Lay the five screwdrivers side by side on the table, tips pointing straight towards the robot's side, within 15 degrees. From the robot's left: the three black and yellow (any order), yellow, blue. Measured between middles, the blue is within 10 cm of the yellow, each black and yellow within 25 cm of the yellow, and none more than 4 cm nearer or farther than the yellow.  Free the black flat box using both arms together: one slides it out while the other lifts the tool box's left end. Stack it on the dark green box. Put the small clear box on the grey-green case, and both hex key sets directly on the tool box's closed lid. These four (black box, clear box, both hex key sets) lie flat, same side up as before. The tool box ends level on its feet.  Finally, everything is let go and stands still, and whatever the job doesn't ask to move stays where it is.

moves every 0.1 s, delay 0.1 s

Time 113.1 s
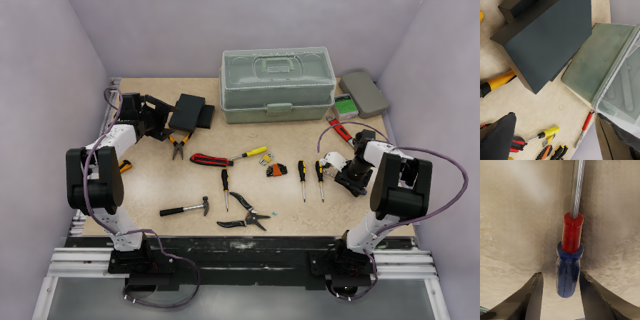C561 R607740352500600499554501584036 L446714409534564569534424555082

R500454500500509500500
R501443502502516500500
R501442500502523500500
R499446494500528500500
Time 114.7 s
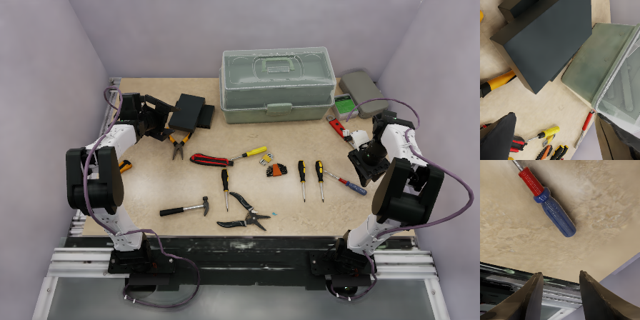C561 R610721351499600499592501539036 L446714409534564569534424555082

R500509502501509500500
R499506502501527500500
R499503502502546500500
R499501502502562500500
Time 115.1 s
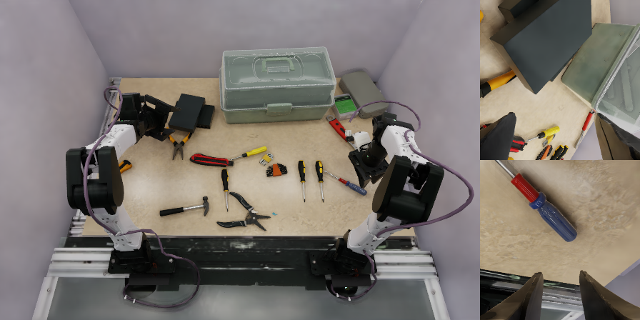C561 R610723351499600498597501523036 L446714409534564569534424555082

R499499504502571500500
R498497507503574500500
R498496509503576499500
R498495511503577499500
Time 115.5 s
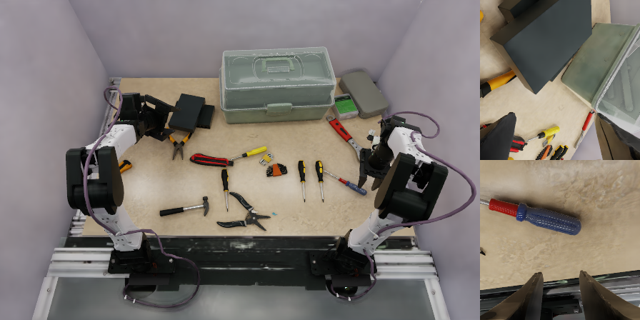C561 R610724348499600498591500459036 L446714409534564569534424555082

R499495511503578499500
R499495511503578499500
R499495510503578499500
R498495508503578499506
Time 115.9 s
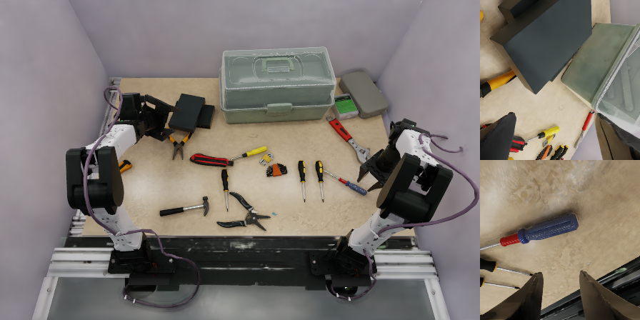C561 R610725349499600498543499410036 L446714409534564569534424555082

R498493507503578498506
R500492507503579498500
R502492507503579498500
R503493507503559498500
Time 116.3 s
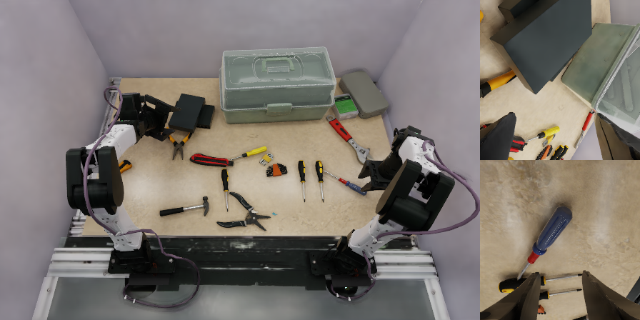C561 R608725350499600499474498403042 L446714409534564569534424555082

R503494506502539498500
R504495506502521498500
R503496504501512498500
R502496502501507498500
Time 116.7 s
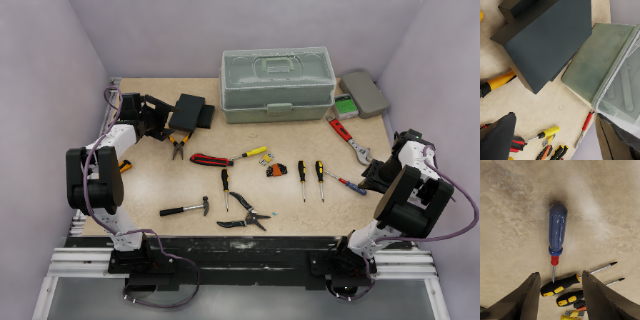C561 R609724351500600499448499415042 L446714409534564569534424555082

R501496501501505498500
R501496501501503498500
R501496500
R501498500
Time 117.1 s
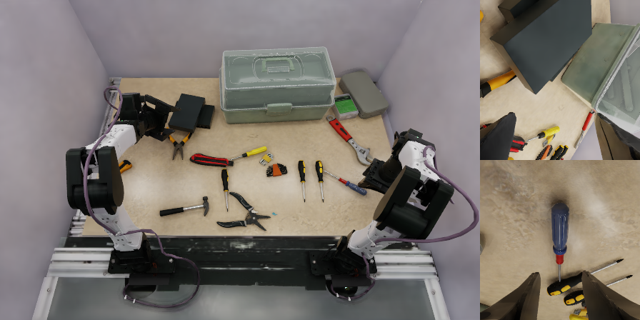C561 R609723352501600501443501418042 L446714409534564569534424555082

hold
hold
hold
hold
R496514502
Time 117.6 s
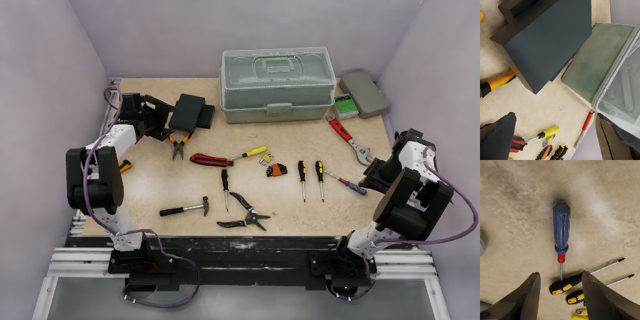C561 R609723351501600501443501418042 L446714409534564569534424555082

R492528505
R489538507
R490542511
R497538512
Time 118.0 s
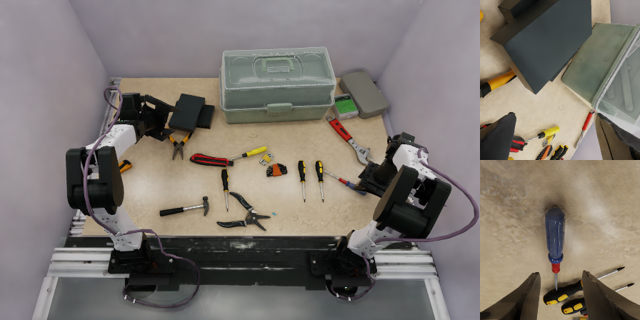C561 R606731351501600499444499417042 L446714409534564569534424555082

R501533511
R503526509
R502521507
R501515506
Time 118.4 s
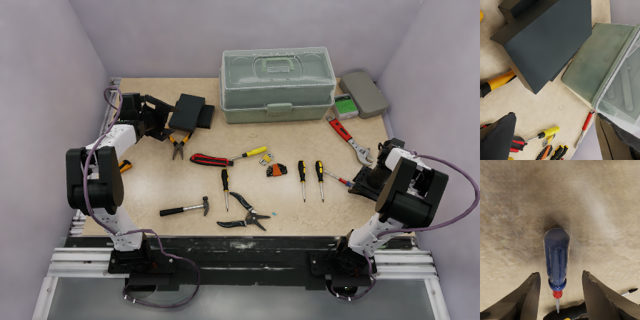C561 R606740353502600500444501417042 L446714409534564569534424555082

R501510504
R500507503
R499505502
R498504500499500501460
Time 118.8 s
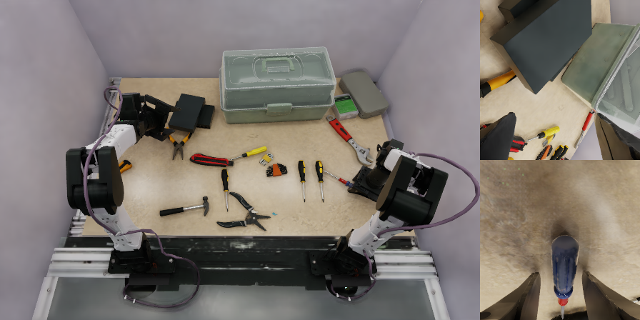C561 R607741354503600502443503418042 L446714409534564569534424555082

R498503500499500501460
R498502500499500501471
R498501500499500501481
R498501500499500501480
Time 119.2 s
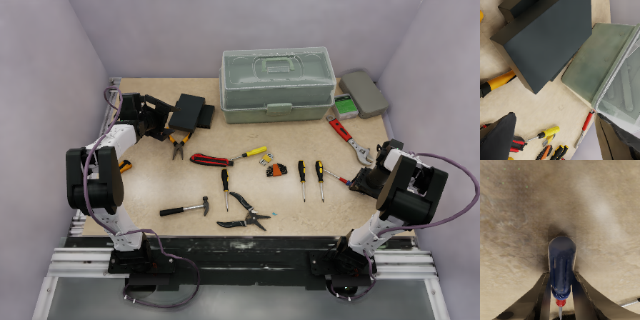C561 R607741354502600501443503418020 L446714409534564569534424555082

R498501500499500501480
R498501500
R498500500
R498486500
R498472500
R499459500
R500448502
R500457501
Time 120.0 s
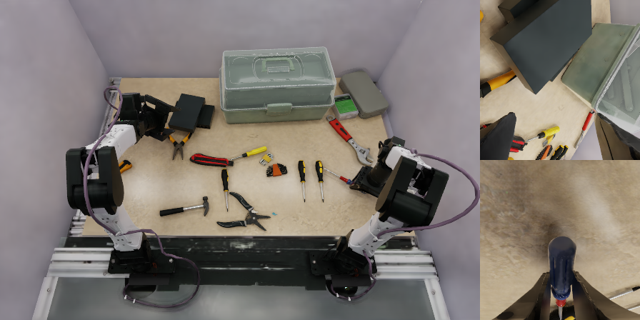C561 R607734354502600501443502418020 L446714409534564569534424555082

R498472498
R497487495
R498493496
R499493499
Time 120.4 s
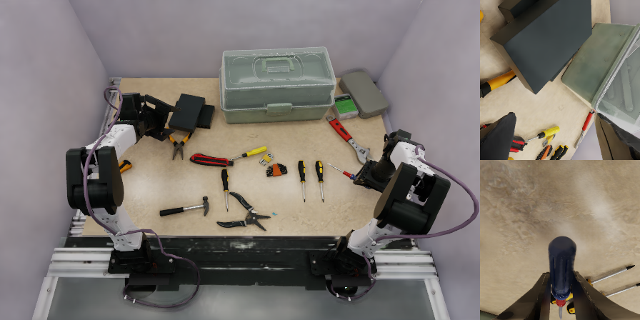C561 R606729354502600500443501418020 L446714409534564569534424555082

R500492501
R501492502
R501493503
R501494503
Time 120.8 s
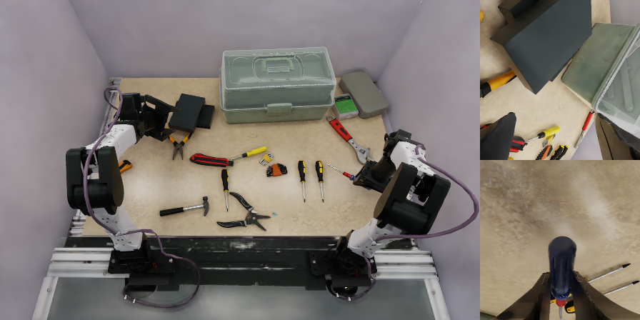C561 R606728354501600500443501418020 L446714409534564569534424555082

R500497501
hold
hold
hold
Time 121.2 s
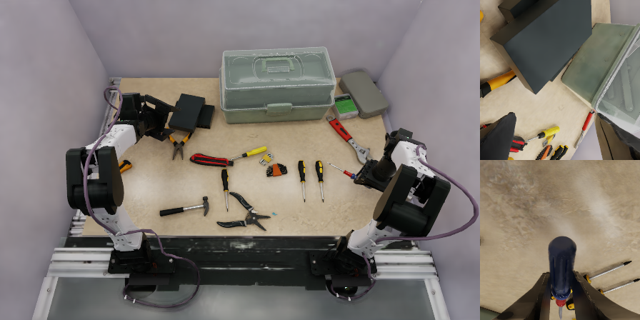C561 R606727354502600501443502418020 L446714409534564569534424555082

hold
R500501501500481500490
R500501501500462500490
R500501501499445500490
R500504499498436500490
R498507495496431500490
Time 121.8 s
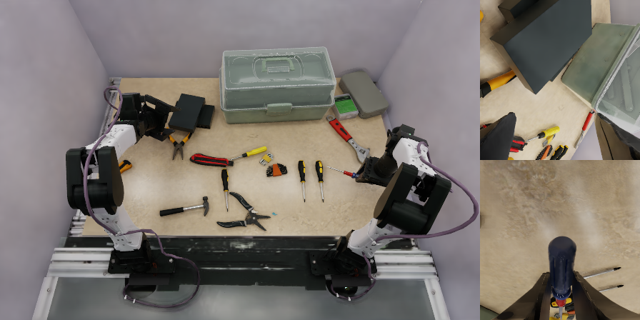C561 R607725355503600504475504403020 L446714409534564569534424555082

R497507493496428500490
R497506494497427499490
R498505495497426499490
R500506495497426499490
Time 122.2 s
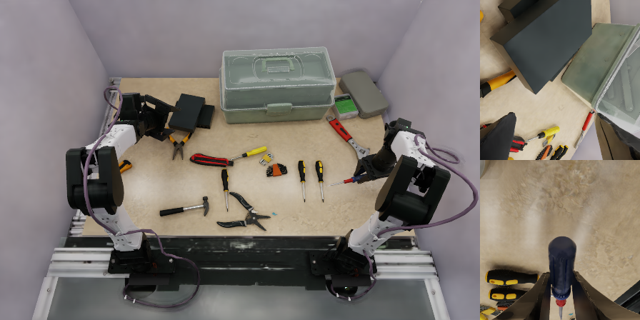C561 R606726355502600504538503408020 L446714409534564569534424555082

R501506496497426499490
R502501506497439500490
R502495516497450500490
R503495527497461500490
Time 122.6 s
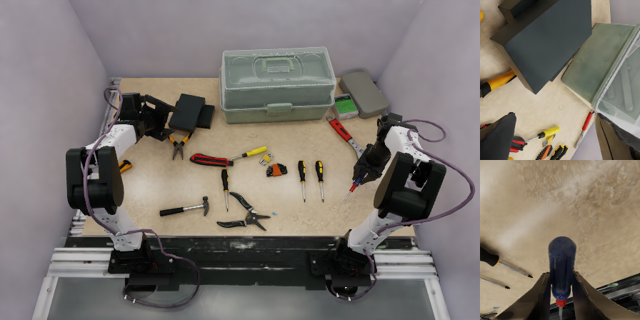C561 R606724356500600503583501445020 L446714409534564569534424555082

R501499530497466500490
R500513524496469500490
R499525518495470500490
R500532512496471500490
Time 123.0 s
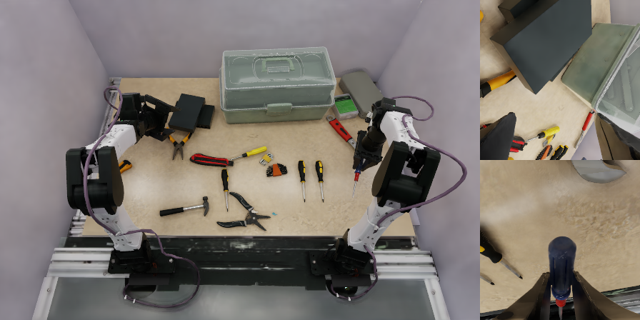C561 R606724366500600503596501471020 L446714409534564569534424555082

R502533512497474500490
R504529515500477499490
R504527513501483499490
R503524511502487499490
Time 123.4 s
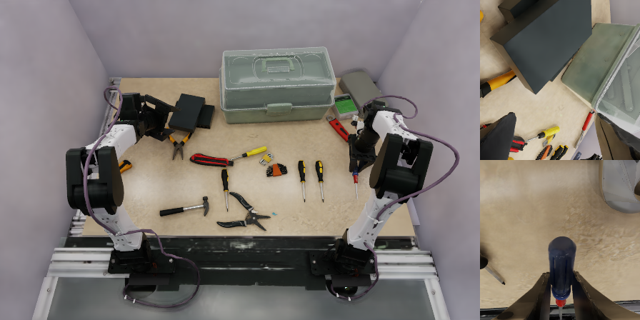C561 R606731368499600499599501490020 L446714409534564569534424555082

R503523509501491499490
R502521505500493500490
R501522502499495500490
R500523500499495500490
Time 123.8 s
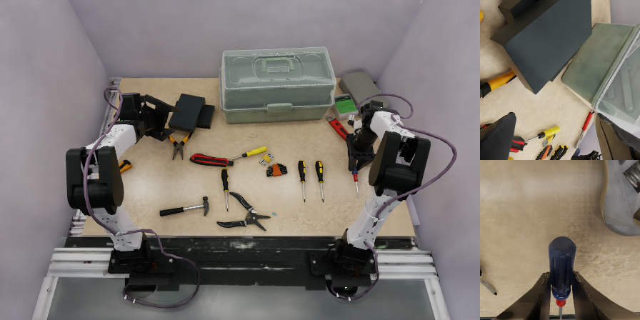C561 R607733370499600501600501495020 L446714409534564569534424555082

R500523499499496500490
R499524498498496500490
R499522497498497500490
R499519497498497500490
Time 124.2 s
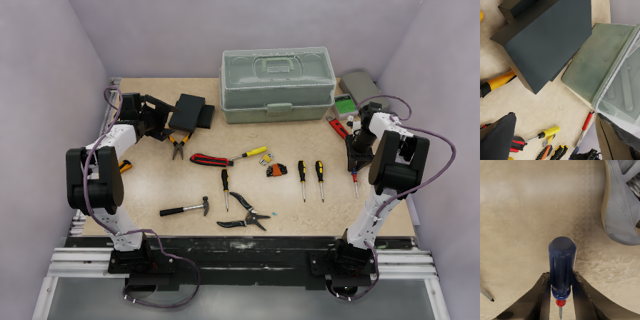C561 R607736371499600502600501495020 L446714409534564569534424555082

R499516497498497500517
R499515497498497500517
R499515497498497500516
R499515497498497500500
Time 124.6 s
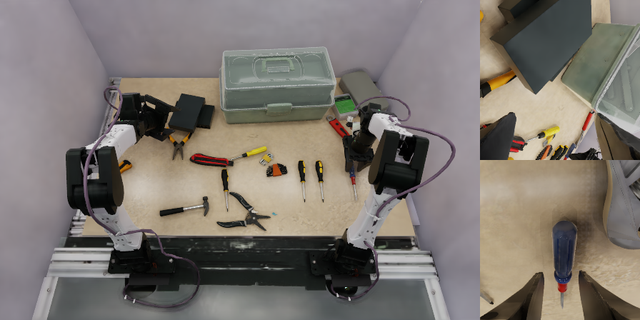C561 R607737371499600502600501495036 L446714409534564569534424555082

R499513497498497500500
R500509498498498500500
R499505499
hold
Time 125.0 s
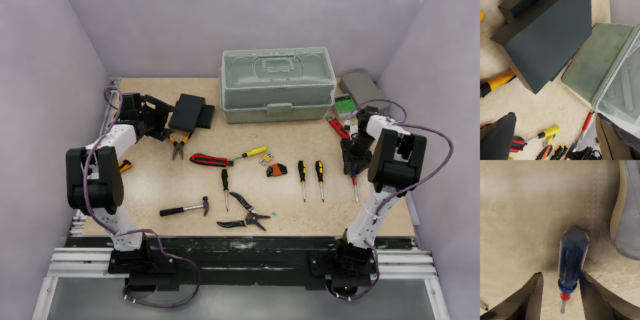C561 R607740370500600500600500498036 L446714409534564569534424555082

hold
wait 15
R499482500
R499465500
R488449503501507499500
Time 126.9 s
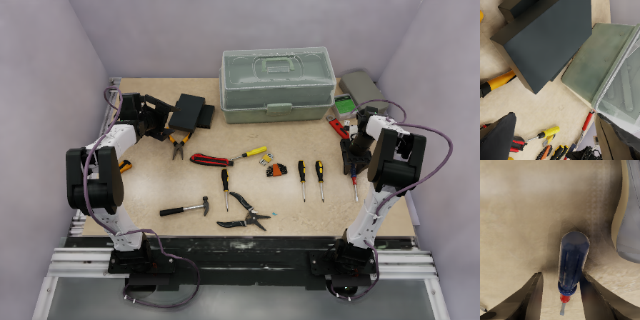C561 R607739369499600498600501498036 L446714409534564569534424555082

R479436509503514498500
R466445512504519497500
R458461510502523497500
R462479505500522497500
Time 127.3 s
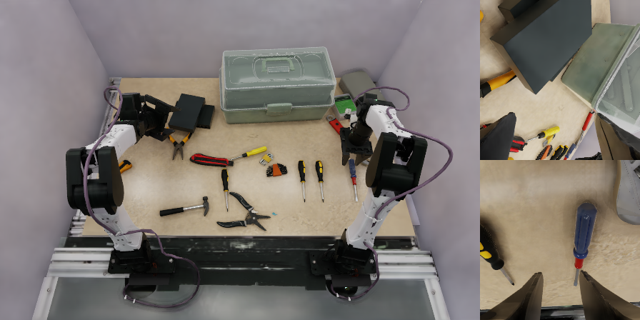C561 R598724373500600502599500488036 L446714409534564569534424555082

R462489505499523497500
R463492509501524496500
R463493513502524496500
R460495515503524496500
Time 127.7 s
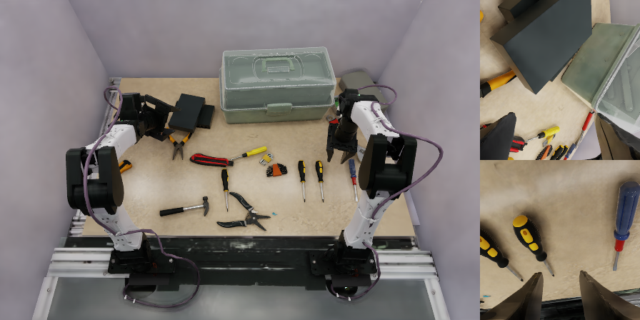C561 R585722373502600500596498472036 L446714409534564569534424555082

R459498516502525496500
R461501515502524496500
R460502515501524496500
R460502514501525495500
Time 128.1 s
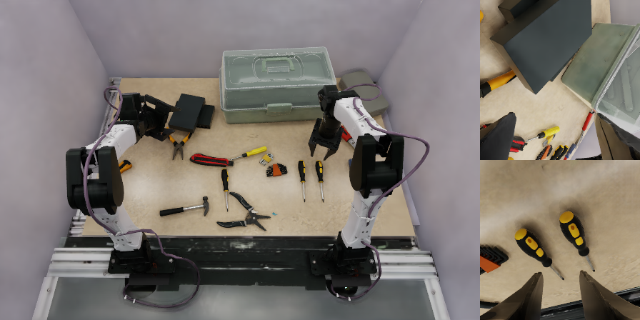C561 R571722377505600502589497455036 L446714409534564569534424555082

R462501515501524495500
R461501515502525496500
R461502514503525496500
R463502514504524496500
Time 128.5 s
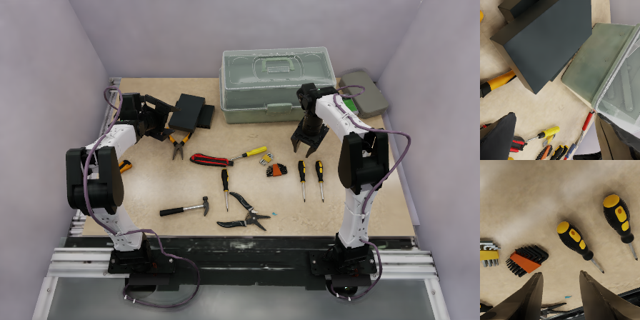C561 R557722380507600502580496440036 L446714409534564569534424555082

R461502515504524496500
R460502516504524496500
R462502515504523496500
R462503514504523496505
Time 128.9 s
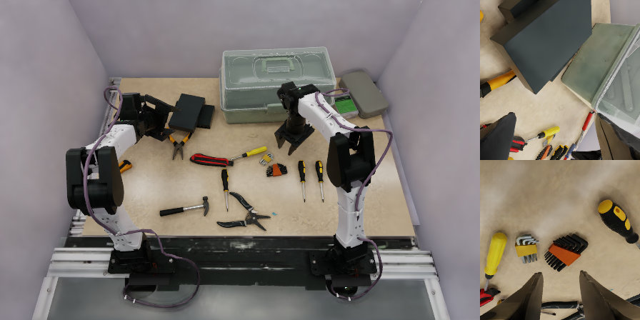C561 R543722384509600505568498427036 L446714409534564569534424555082

R463502513504523496505
R466502513504523496500
R478503511503519496500
R484503509502517495500
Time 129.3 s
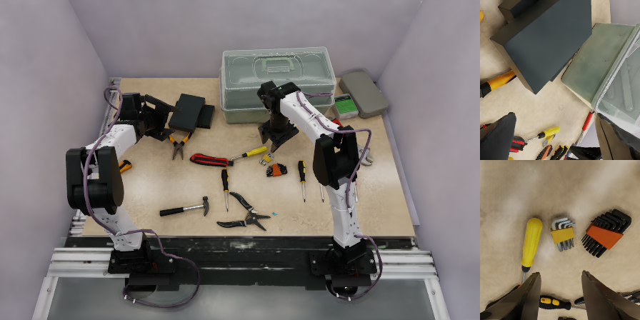C561 R530722387510599507555500416041 L446714409534564569534424555082

R488503508502515495500
R487502509502513495500
R488503506502511496500
R491503505501509496500
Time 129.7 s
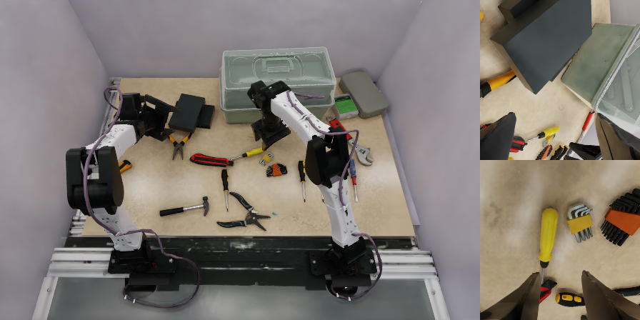C561 R524722389512599507546501411041 L446714409534564569534424555082

R495504504501508496500
R496503506501508496500
R496504505501507496500
R495504505501507496500
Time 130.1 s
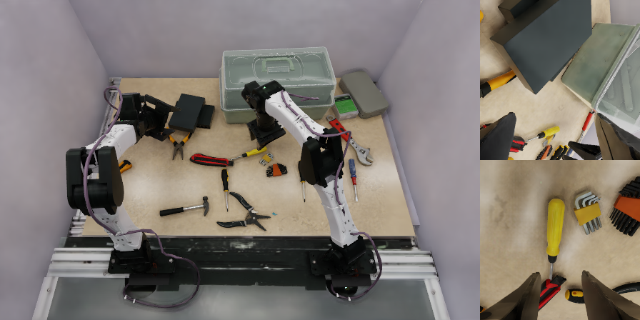C561 R521722389513599507541502409041 L446714409534564569534424555082

R496504504501506496500
R500503503501505496500
R503503503501503496500
R505503503501503496500
